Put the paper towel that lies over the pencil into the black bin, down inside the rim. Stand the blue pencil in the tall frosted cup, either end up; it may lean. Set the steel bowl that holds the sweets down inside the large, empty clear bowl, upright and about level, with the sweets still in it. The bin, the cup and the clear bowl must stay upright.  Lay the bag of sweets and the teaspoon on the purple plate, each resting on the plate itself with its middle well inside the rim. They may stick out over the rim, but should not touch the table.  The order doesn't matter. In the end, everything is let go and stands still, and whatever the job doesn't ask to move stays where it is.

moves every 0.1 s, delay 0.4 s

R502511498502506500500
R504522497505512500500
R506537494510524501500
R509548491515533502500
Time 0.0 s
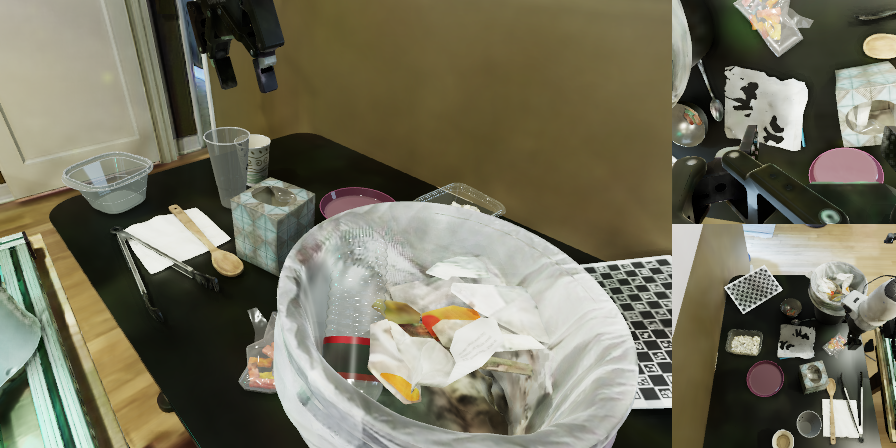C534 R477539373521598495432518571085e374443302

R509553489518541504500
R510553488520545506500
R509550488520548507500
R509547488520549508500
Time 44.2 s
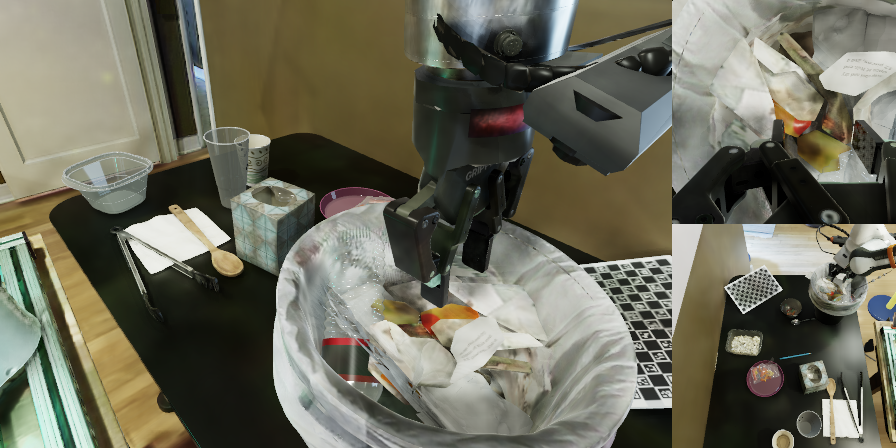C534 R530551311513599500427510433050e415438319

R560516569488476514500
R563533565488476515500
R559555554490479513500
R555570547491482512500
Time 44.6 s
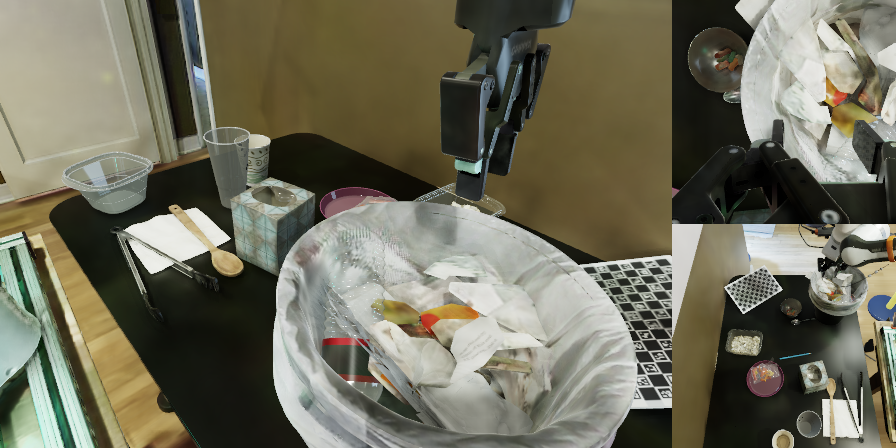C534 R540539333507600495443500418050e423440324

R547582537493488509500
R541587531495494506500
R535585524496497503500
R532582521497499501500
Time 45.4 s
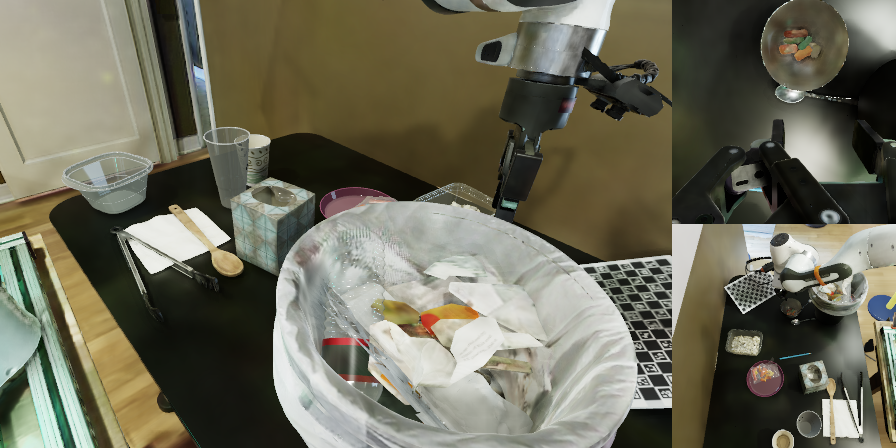C534 R561576360494599487469485406050e458464338

R509503501498503498500
R507499499498503498500
R505500499498502499500
R503501498498502499500
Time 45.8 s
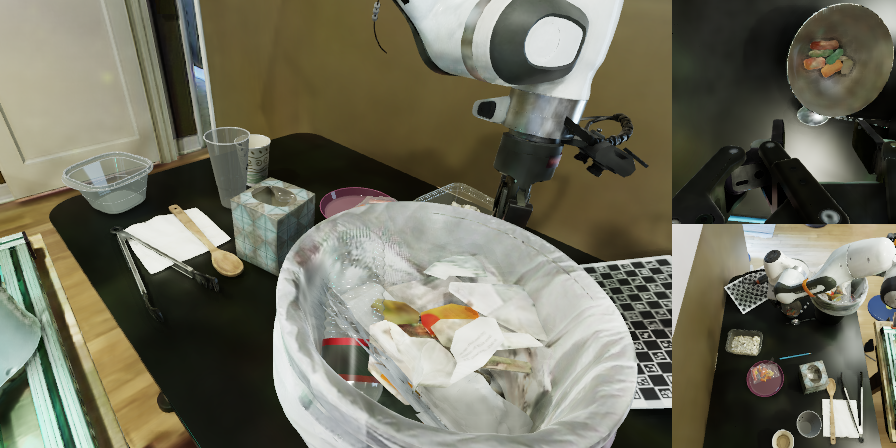C534 R565590363493599486470485406050e465473341

R502502499
R501503499
R500502498
R500501498
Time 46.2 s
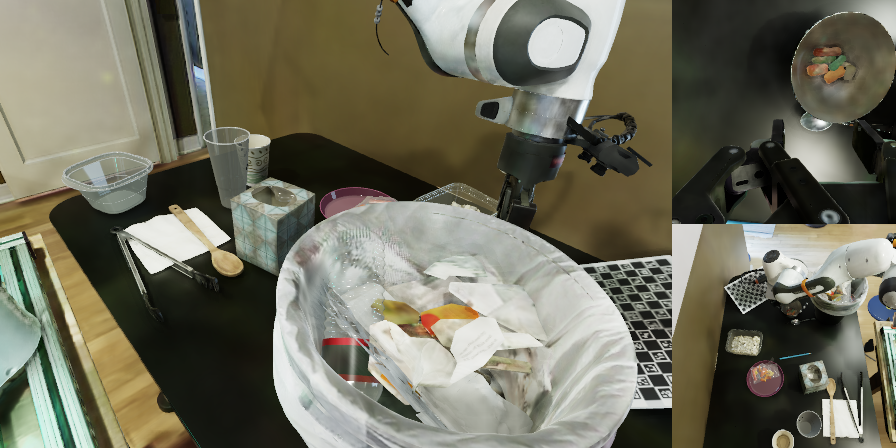C534 R566589364495599485469484406050e466474341

hold
hold
hold
hold
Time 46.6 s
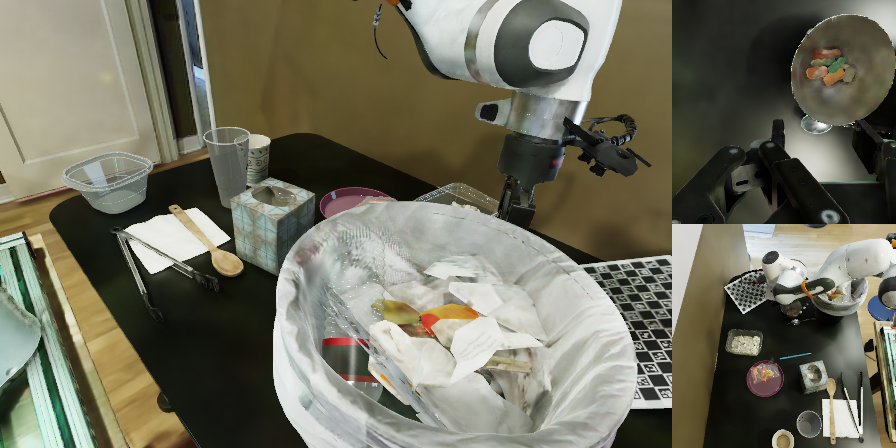C534 R567590363495599485467484407050e466474341

hold
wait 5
R505509498499500500483
R511518496499500500483
R517533494499500500486
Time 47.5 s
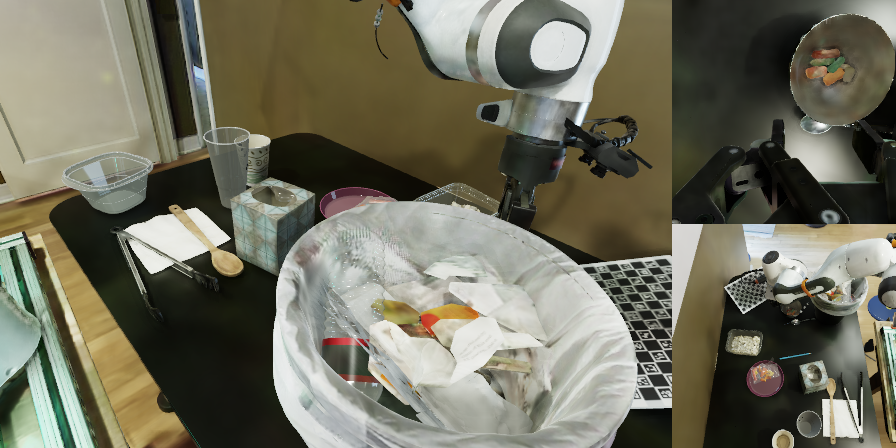C534 R566590363494599485467484407050e466475340

R522545493500500500495
R520549494
R517547496
R514539499
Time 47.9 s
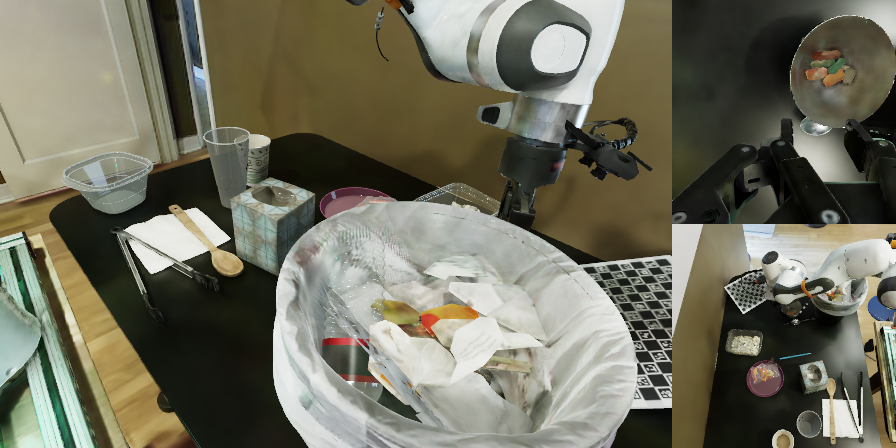C534 R567592363494599484467483407033e468477340

R512531501
R511523501
R510518501
R509515501
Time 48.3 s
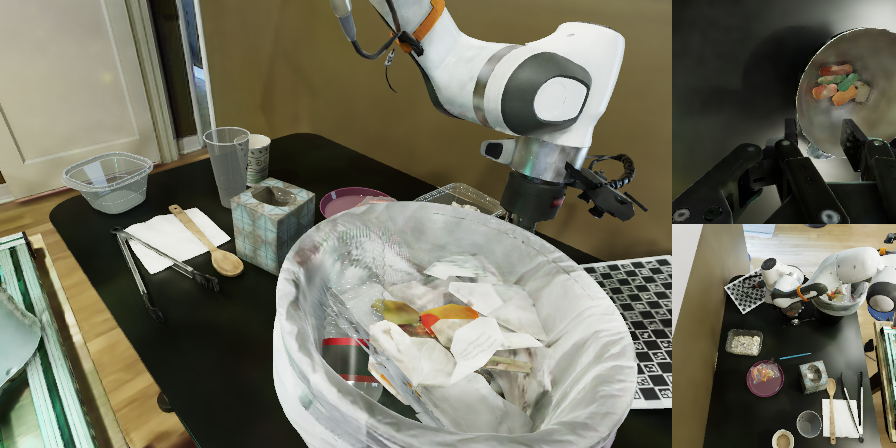C534 R570607361492598484467482407034e472486341

R508513500
R508512500
R507510500
R507508500
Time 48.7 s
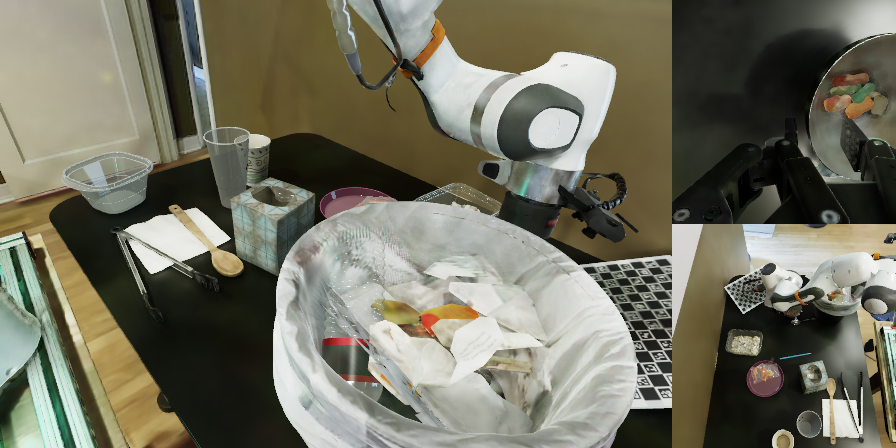C534 R570611361492598484467482407034e474490341

R507506500
R507504500
R507504500
R507504500
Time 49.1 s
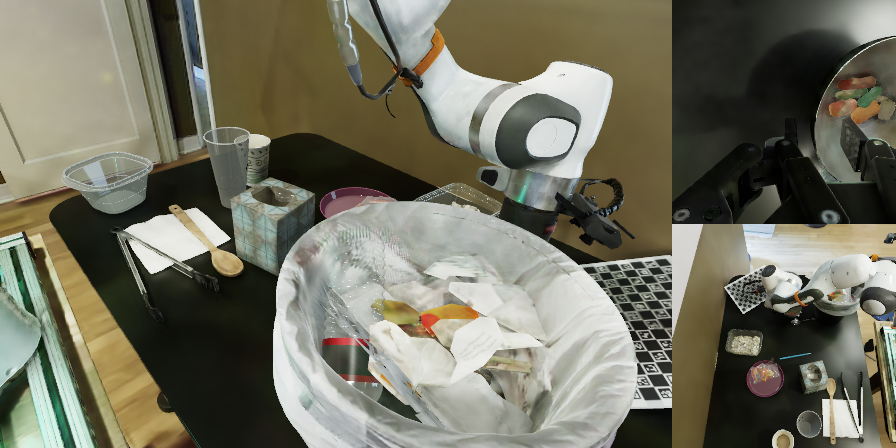C534 R571613361492598484467482407034e474492341

R505504499
R503503499
R502501499
hold
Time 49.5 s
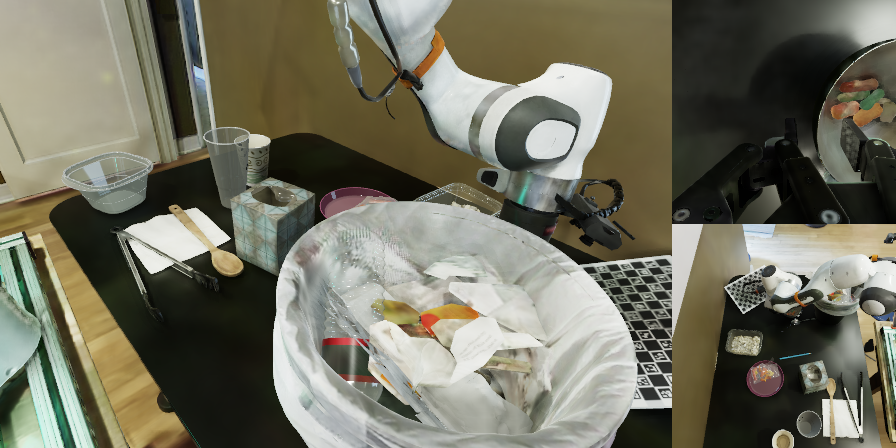C534 R572614362494599484467483407034e475493341

hold
hold
hold
hold
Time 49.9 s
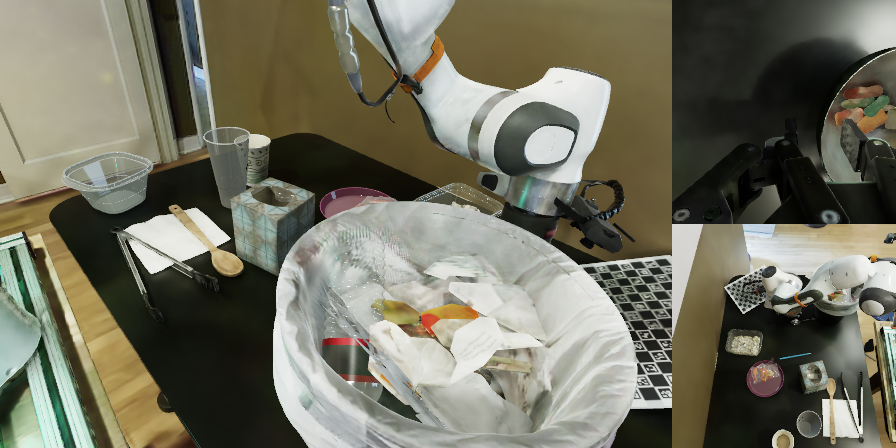C534 R572615362494599485467484407034e475493341

hold
R499500500499500501466
R499500500499500501466
R499500500499500501469
R498500500500500501478
R498500500500500501487
hold
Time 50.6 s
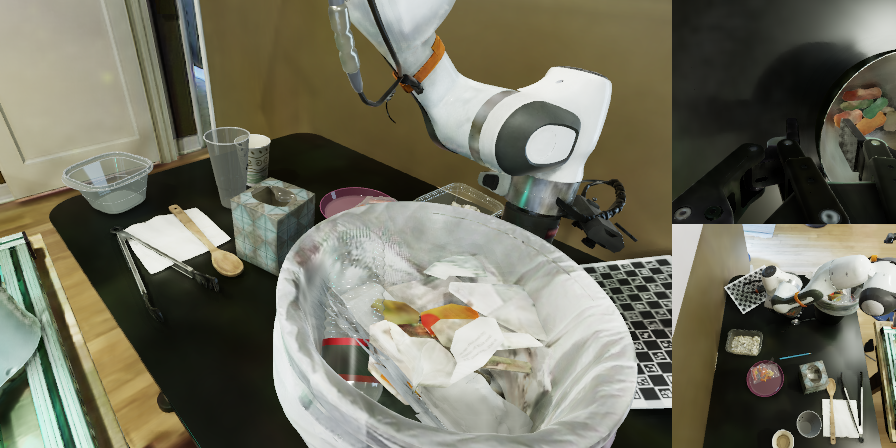C534 R573614361495599485467484407022e475493341

hold
hold
hold
hold
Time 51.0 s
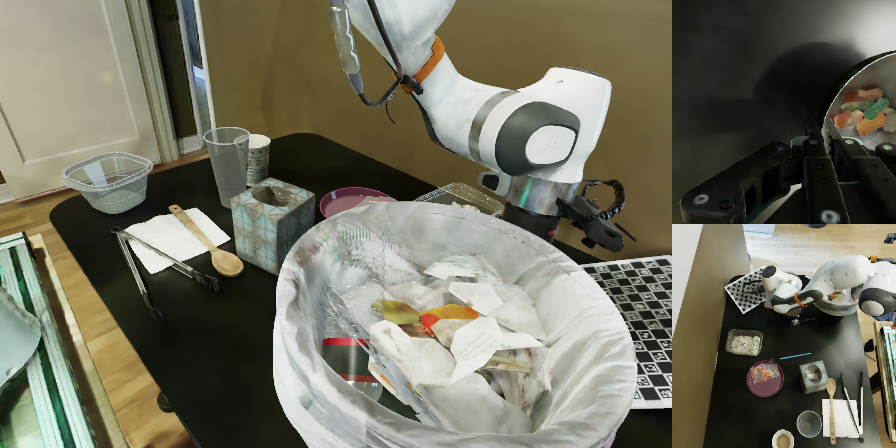C534 R573615361494599484467483407003e475493341

hold
hold
hold
R503487500
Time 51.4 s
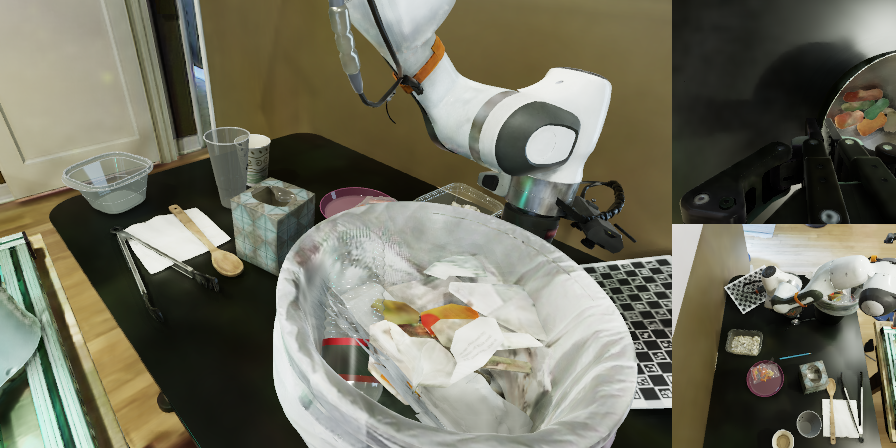C534 R572614361494599484467483407003e475493341

R505475499
R496462506500501500497
R484454513500503500497
R463451525501504500497
R443453535501506500497
R427457541501508501497
R418460543501510501497
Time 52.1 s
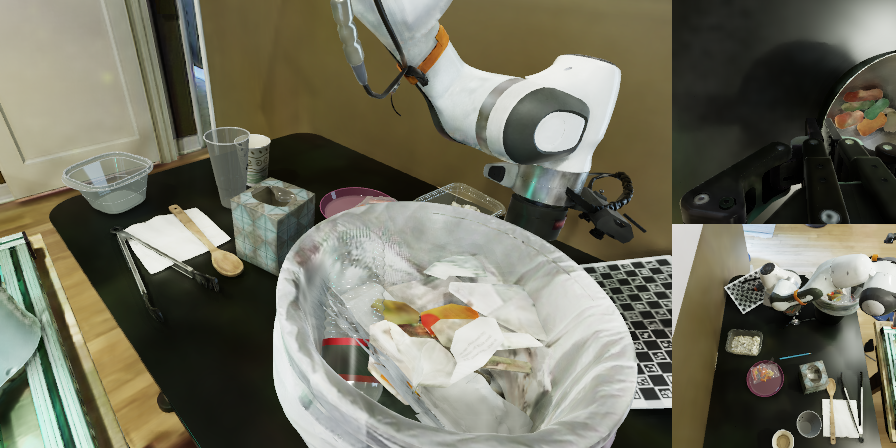C534 R574608362495599484468483407003e473490342

R415462542501511500497
R415464539501511499497
R417465538501512498497
R418467537502512498497
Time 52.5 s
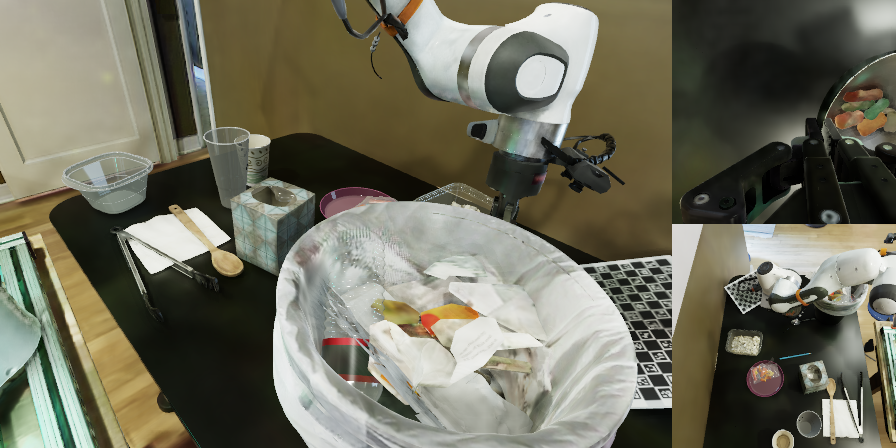C534 R562596374493598484464483408003e466478345

R419468537502513498497
R419468537502513497497
R420469537502513497497
R421469537501513497497
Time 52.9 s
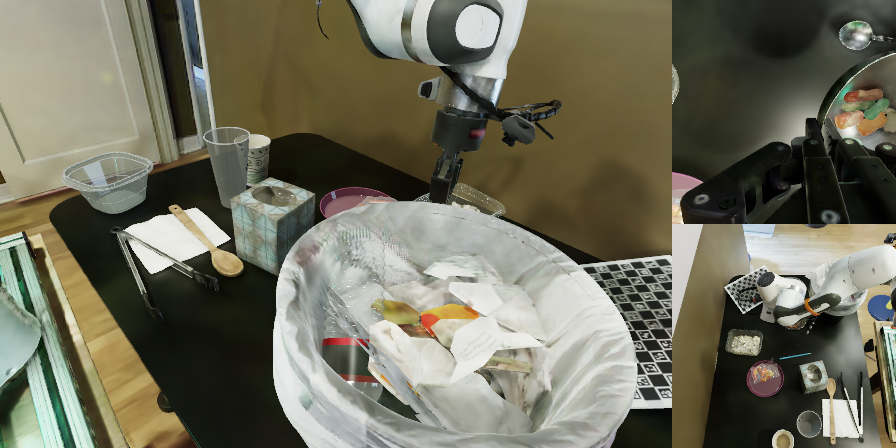C534 R539586390491598484456482412003e454463347

R422470537501514497497
R423471536501514498497
R422473535501515498497
R422473533500515498497
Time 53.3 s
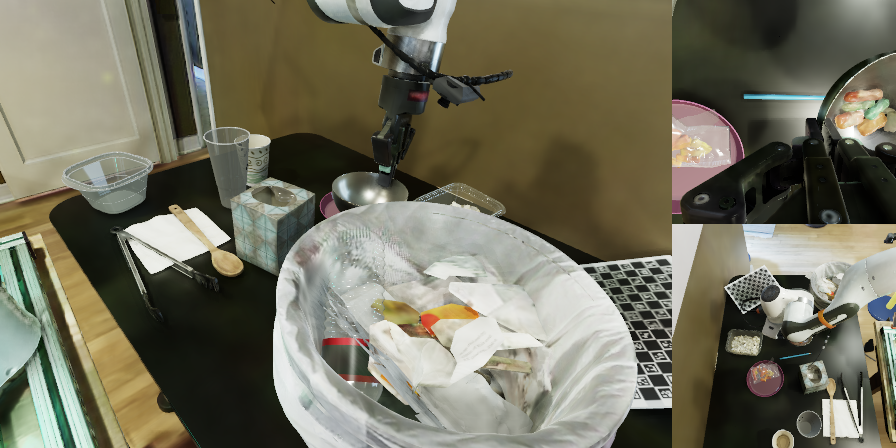C534 R518577404490598486447483417003e443454348

R422475532500515499497
R422476531500515499497
R422479530500515499497
R422482529499515499497
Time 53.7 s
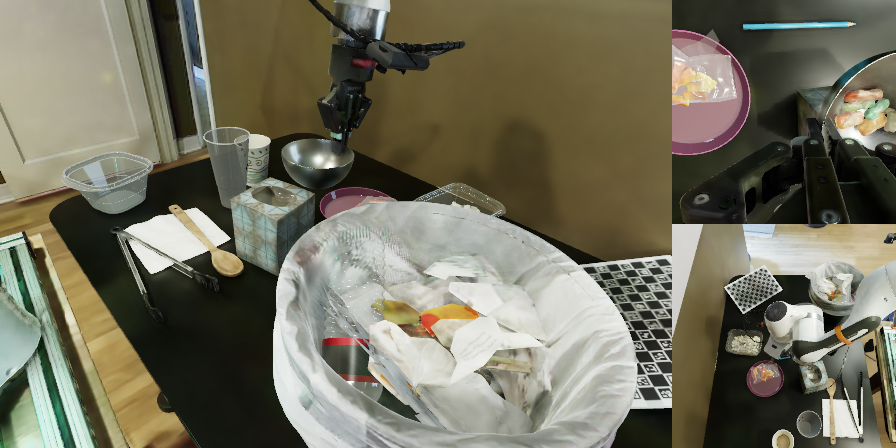C534 R500571416489599488439484423003e434449348

R421485528499514499497
R421488528499514498497
R421492526499514498497
R421495525499515498497
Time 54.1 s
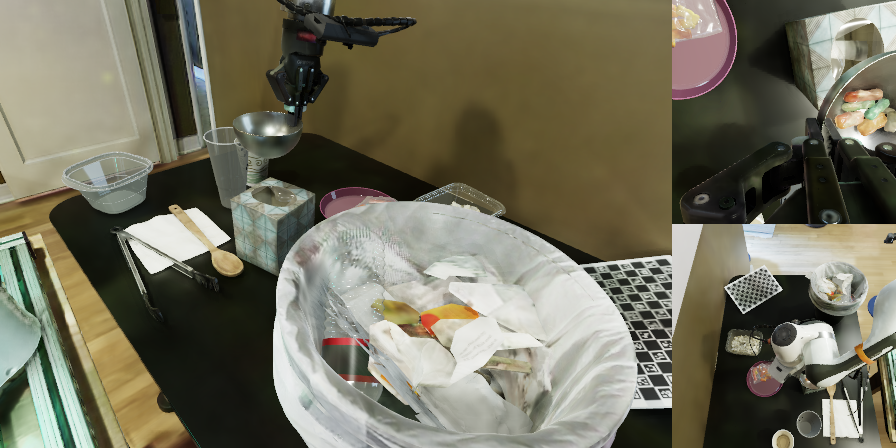C534 R478565429487599490430484430003e425445348

R422499524500514499497
R423503523500514498497
R424509522501514498497
R424514521501514498497
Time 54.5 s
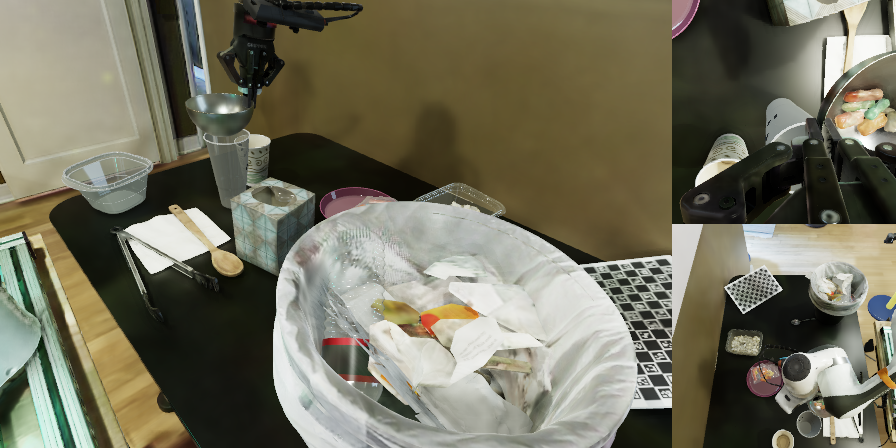C534 R452562442486598490423483439003e418444350

R425521520501513498497
R425527519501513499497
R427534517501512499497
R428539514501512499497
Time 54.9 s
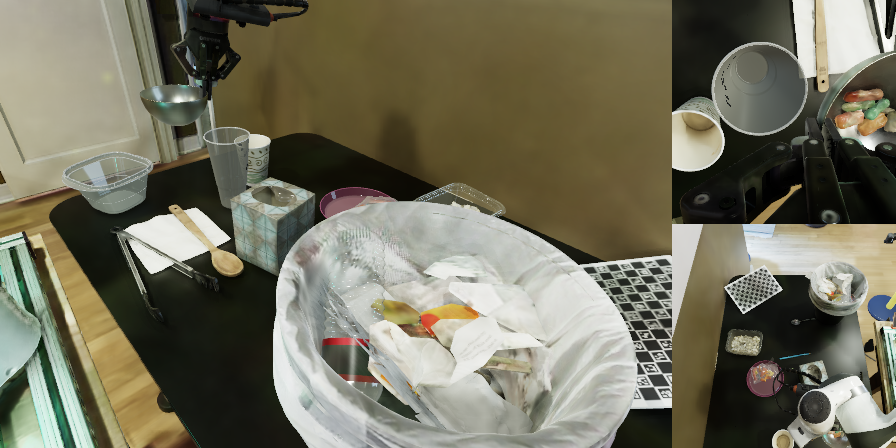C534 R429563450485598491417482447003e414444353

R433543511500511499497
R437545508500510498497
R450541505501508498497
R461536502501506498497
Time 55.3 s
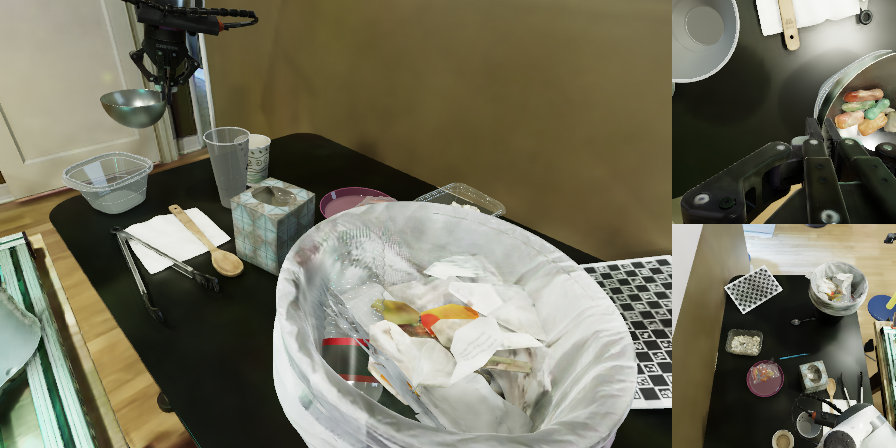C534 R408570456484598492413482454003e412446357

R478523500501505498497
R491512499502504497497
R499504499502503497497
R501500499502503497497
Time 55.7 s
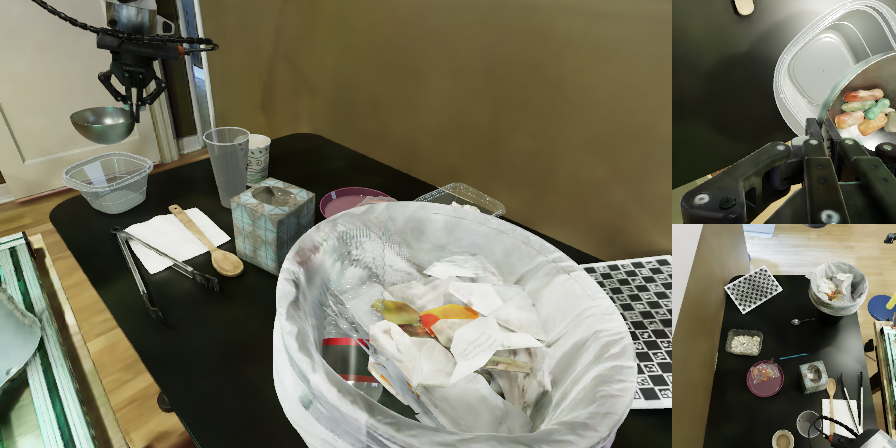C534 R390582458483598492411481460003e411449364

R501500498502503497497
R501500498502502497497
R500500497502502498497
R499500496
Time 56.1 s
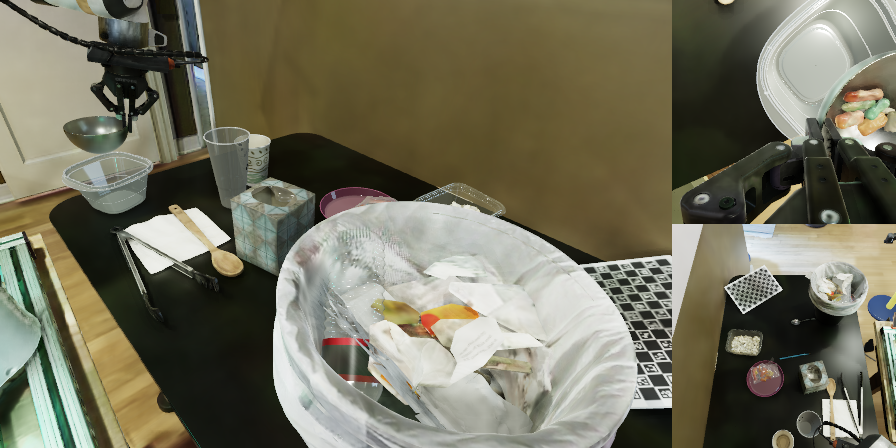C534 R388585458483598492410481461003e411451367

R500499495
R501497496
R502497497
R502497499
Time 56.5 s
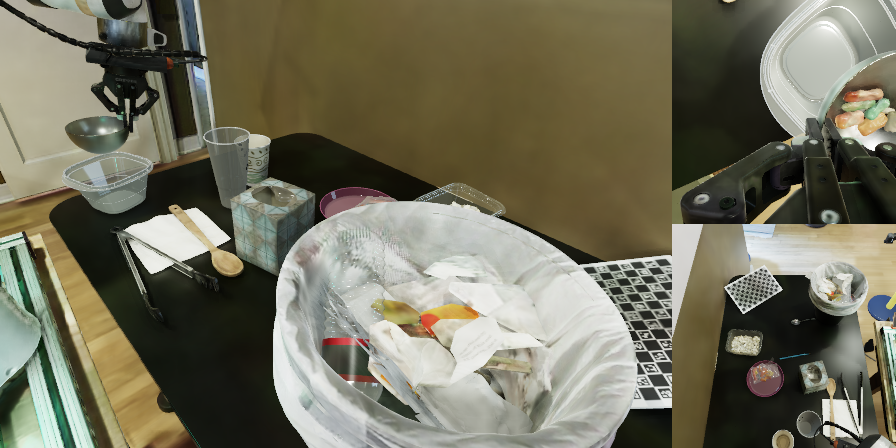C534 R388586459484599493409483462003e411451367

R502498500
R501500500
hold
hold
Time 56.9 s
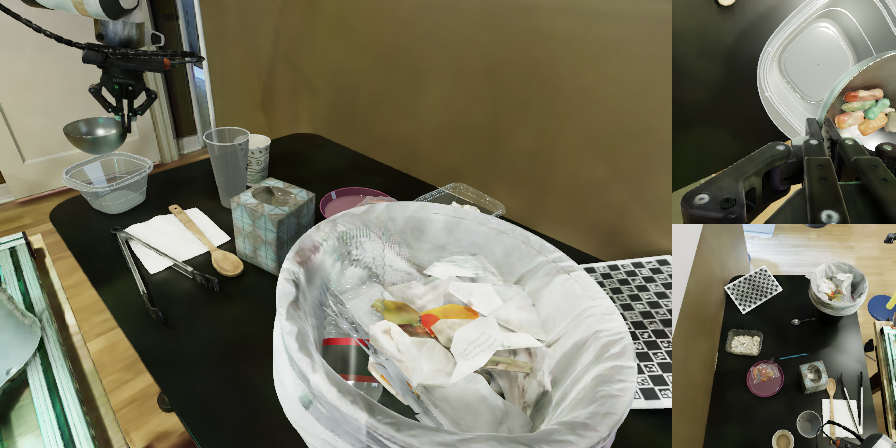C534 R388585458485599494409484463003e411451366

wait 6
R503506491499502500497
R507512481499504501497
R508523479499505501497
R507532481500505501497
R503541488500504501497
R501548494500503500497
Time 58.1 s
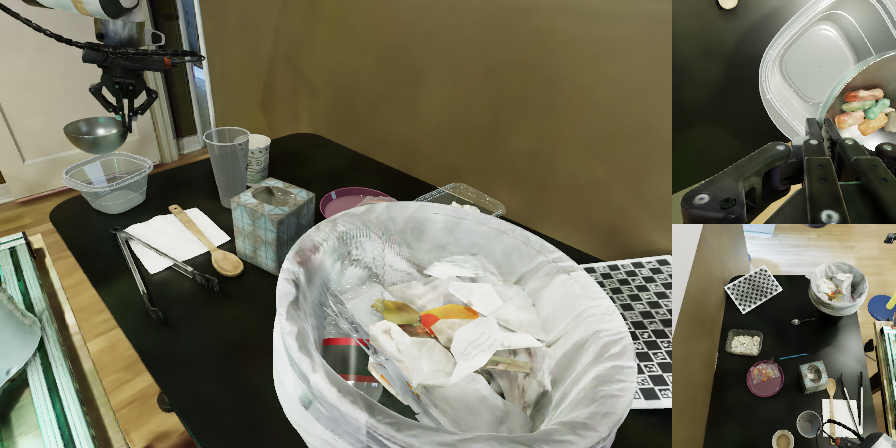C534 R389587455485599493408483464003e411450366

R501547499
R501544502
R500535504
R500527505
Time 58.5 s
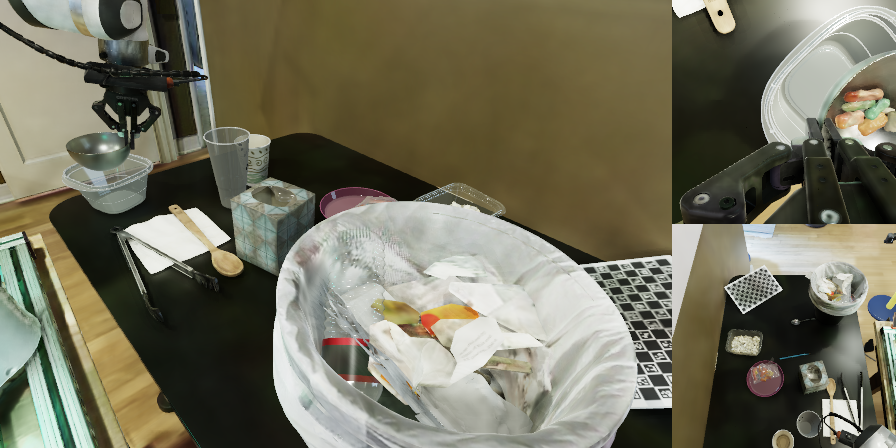C534 R391595451484598494408483466003e413452368

R501520507
R502515508
R502511508
R502508507
